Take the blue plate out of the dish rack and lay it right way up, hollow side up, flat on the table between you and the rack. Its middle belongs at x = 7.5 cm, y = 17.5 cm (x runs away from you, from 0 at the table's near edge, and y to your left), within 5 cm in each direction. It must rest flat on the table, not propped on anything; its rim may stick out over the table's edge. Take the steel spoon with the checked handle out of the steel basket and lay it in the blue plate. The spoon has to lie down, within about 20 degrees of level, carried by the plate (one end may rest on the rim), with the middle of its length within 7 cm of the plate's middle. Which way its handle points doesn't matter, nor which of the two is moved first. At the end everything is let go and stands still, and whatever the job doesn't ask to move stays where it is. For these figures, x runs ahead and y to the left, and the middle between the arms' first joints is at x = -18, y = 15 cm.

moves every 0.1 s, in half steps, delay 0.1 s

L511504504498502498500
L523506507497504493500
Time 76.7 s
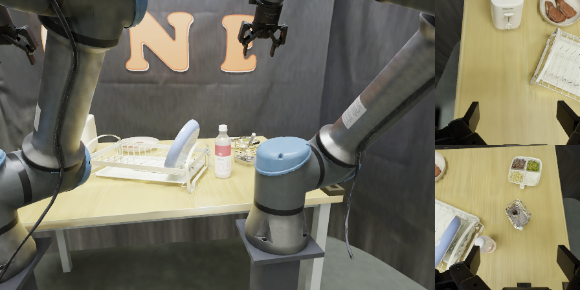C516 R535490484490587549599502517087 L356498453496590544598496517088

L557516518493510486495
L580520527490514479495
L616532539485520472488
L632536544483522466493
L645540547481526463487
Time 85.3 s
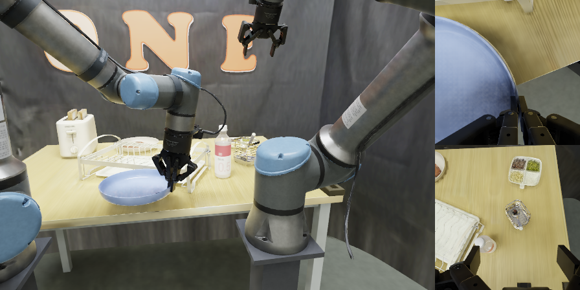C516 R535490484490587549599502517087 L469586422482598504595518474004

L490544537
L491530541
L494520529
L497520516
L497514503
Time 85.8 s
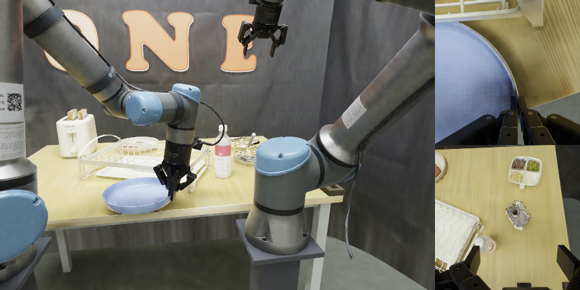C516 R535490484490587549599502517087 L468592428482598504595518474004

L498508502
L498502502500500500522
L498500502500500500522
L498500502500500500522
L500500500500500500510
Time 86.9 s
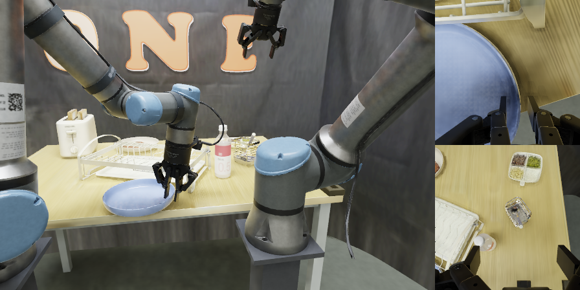C516 R535493486490589544598502518087 L468589428482598503595518474027

R496590558452496488484 L508386500
R496600565446494486491 L496372499
R495608571442494486483 L475360503
R497608571442492486491 L460356508
R497608571442494486483 L436364521
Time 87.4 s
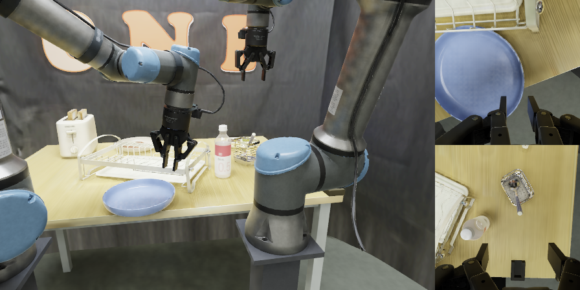C516 R534515501500600504598499522062 L465561429482598504595518474027

R497608571442492486491 L424372531
R497606571442494486483 L403394545
R497608571442494486491 L395406553
R496596565448494487486 L382428563
R496584556455494488494 L380436566
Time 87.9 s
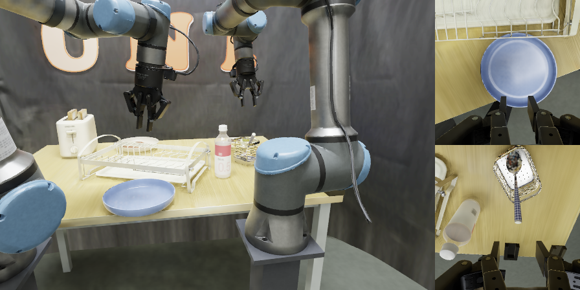C516 R533540518513589457596500528042 L441536440482598504595518474027

R500558539469496491492 L375446570
R500540527479498493500 L374446571
R501516513490500498500 L374448571
R501508506 L377448570
L391454561
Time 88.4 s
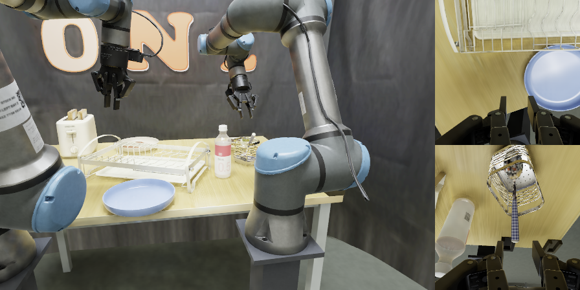C516 R533547522516583446596500529036 L413524456482598504595518474027

L407462554
L437476536
L458484526
L483494511
L493496505
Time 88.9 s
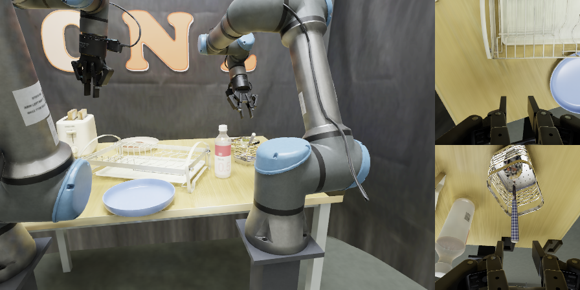C516 R533547522516583446596500529036 L401519463482598504595518474027

hold
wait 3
R501508494
R504516489
R510538471
R512550462
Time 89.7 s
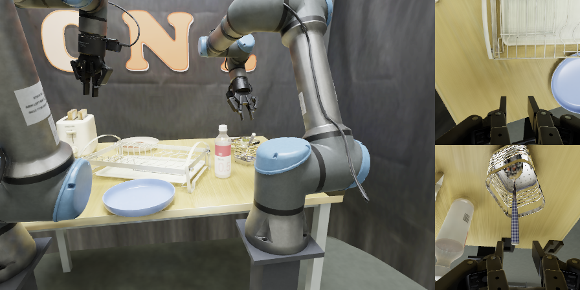C516 R533550520516583446596500529036 L402519463482598504595518474027

R514564452
R516564454
R513556460
R511544468
R507530479
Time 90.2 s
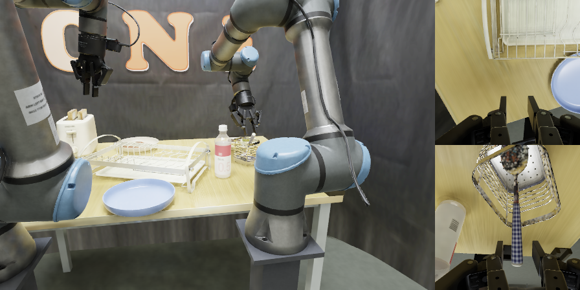C516 R536564511516583446596500529036 L402519463482598504595518474027

R506524483
R504512493
R501502496
R500496500
R500496500
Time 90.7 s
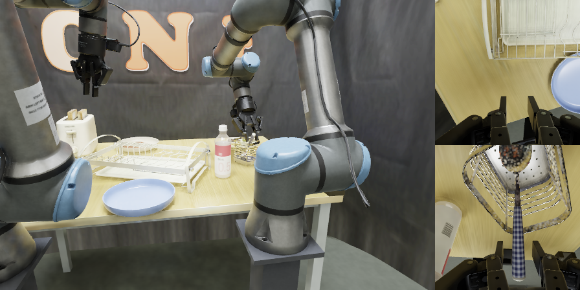C516 R537568508516583446596500529036 L402519463482598504595518474027

R500496500
R500496502
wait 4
R500500500500500500463
R500500500500500500463
R500500500500500500465
R500500498500500500483
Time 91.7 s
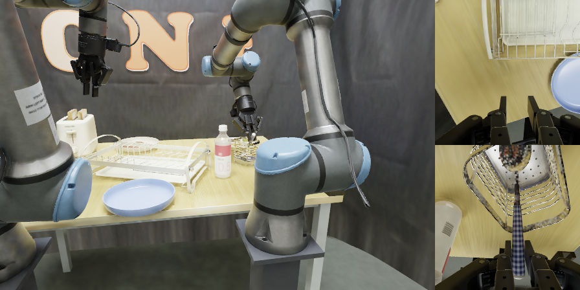C516 R537567508516583446596500529014 L402519463482598504595518474027

R502490492500500500486
R505478487500500500486
R507448479500500500486
R508424473
R507396475
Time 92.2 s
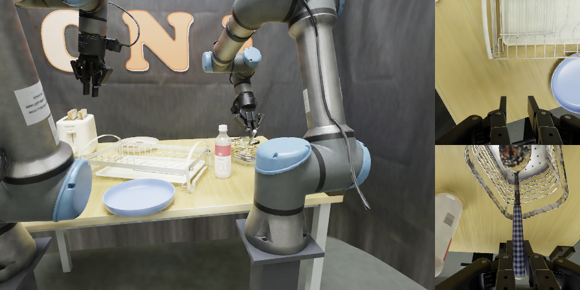C516 R538557505516583446596500529014 L402519463482598504595518474027

R506386481
R502408490
R502434492
R501472496
R500486498
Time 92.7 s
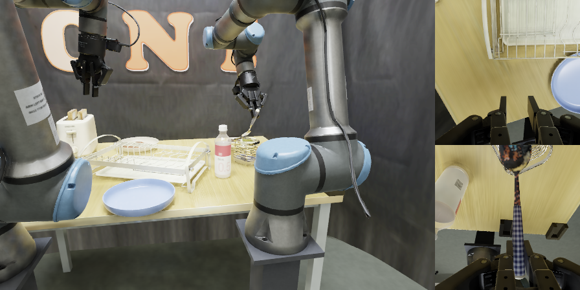C516 R539541502516583446596500529014 L402519463482598504595518474027

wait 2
R493492494502500500490
R486484487505498503490
R466462468512492509490
R452444455520486512490
R430420436527480516490
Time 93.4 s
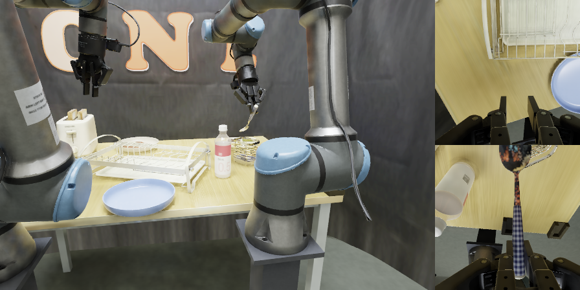C516 R534535498515587453595502533014 L402519463482598504595518474027

R422410426531478519490
R405424410532476521490
R398444403532476521490
R391482395531478519490
R391504395529480516490
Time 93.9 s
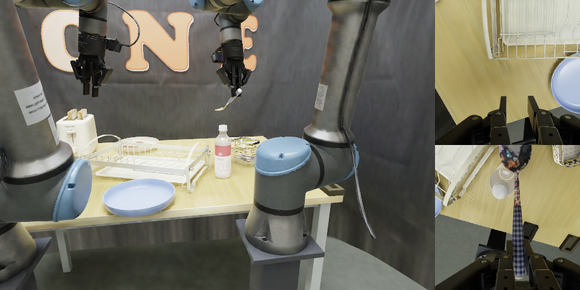C516 R513520478507597478586505550014 L402519463482598504595518474027

R391538395525484516490
R393550399523484515490
R398566403520486512490
R400570403518486510490
R403576406518488510490
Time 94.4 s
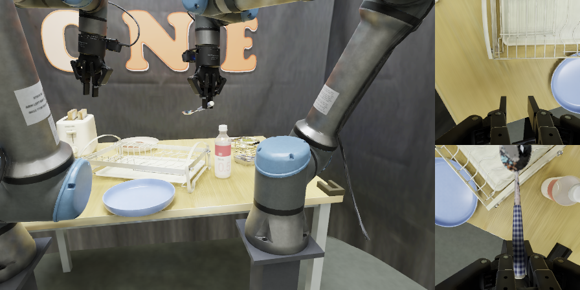C516 R489532455498600496579504561014 L402519463482598504595518474027

R403576406518488512490
R408582413518488512490
R411586418516488510490
R419592428515490507490
R424596435513492507490
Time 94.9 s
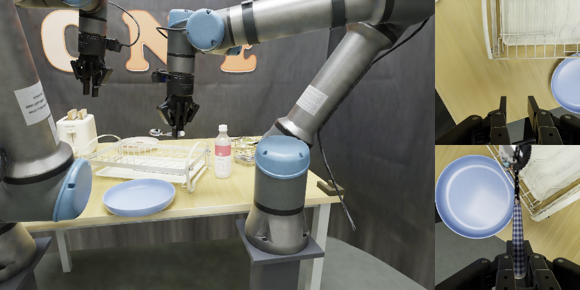C516 R469550436489599509573502569014 L402519463482598504595518474027

R435608449509494506490
R443614459509494506490
R458618475505496503490
R464618484506496501490
R473616492
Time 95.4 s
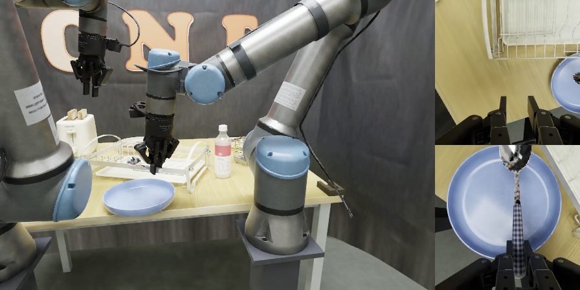C516 R456575427485598514570501571014 L402519463482598504595518474027

R473614492504498501490
R485586495
R494564499
R500538500
R502532500
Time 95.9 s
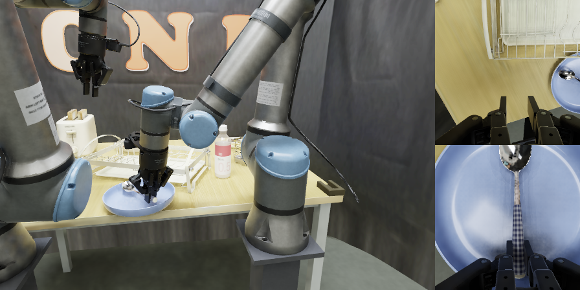C516 R453593426484597516569500572014 L402519463482598504595518474027

R502518500
R502508500
hold
hold
hold
R502502500500500500516
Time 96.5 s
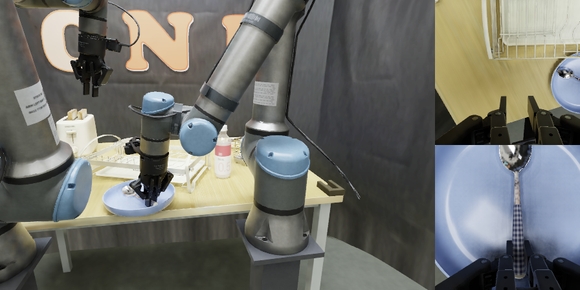C516 R453595426484597516569500572014 L402519463482598504595518474027

R502502500500500500516
R502500500500500500516
R500500500500500500506
R502486498
R503470495
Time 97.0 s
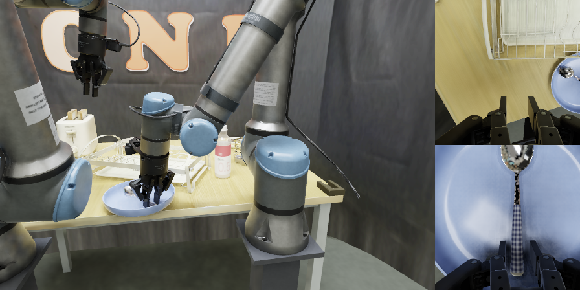C516 R453595426484598516569500572030 L402519463482598504595518474027

R510436492
R517412489
R532386503
R546378516
R560374533
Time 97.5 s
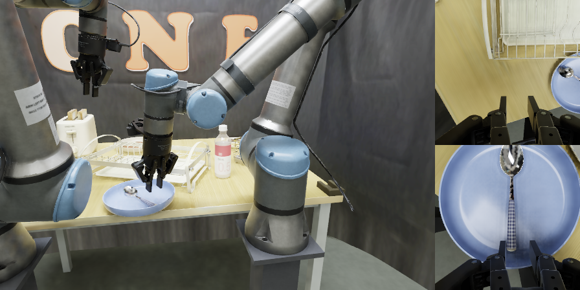C516 R459575426484597516569500572030 L402519463482598504595518474027

R567374539
R565384540
R560390535
R544424526
R529446516
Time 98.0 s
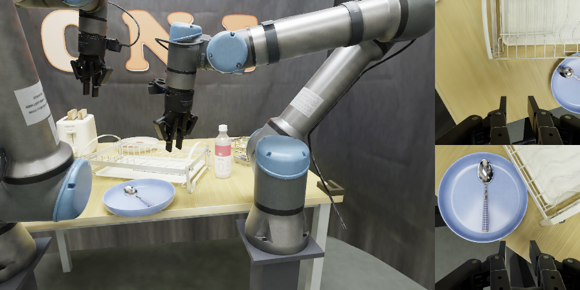C516 R472550434484597516569500572030 L402519463482598504595518474027

R513478507
R506488501
hold
hold
hold
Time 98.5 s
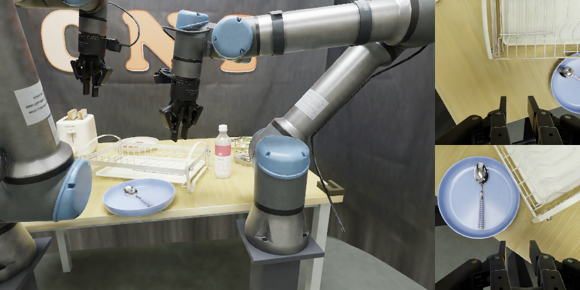C516 R474547435484597516569500572030 L402519463482598504595518474027

hold
hold
hold
hold
hold
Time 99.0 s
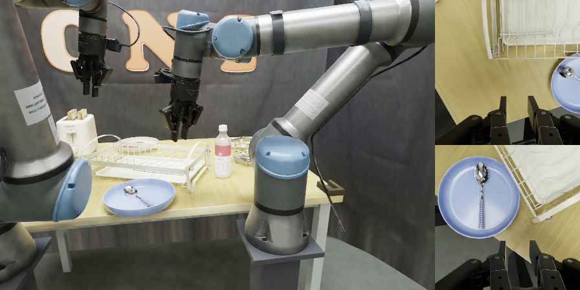C516 R474547435484597516569500572030 L402519463482598504595518474027

hold
hold
hold
hold
hold
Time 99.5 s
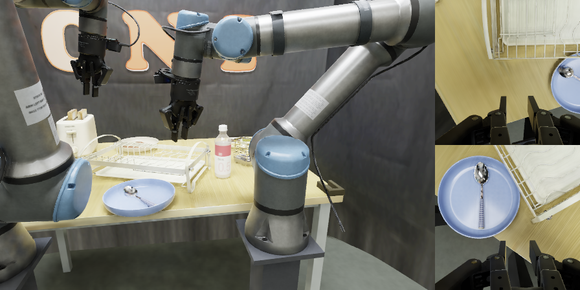C516 R474547435484597516569500572030 L402519463482598504595518474027

done
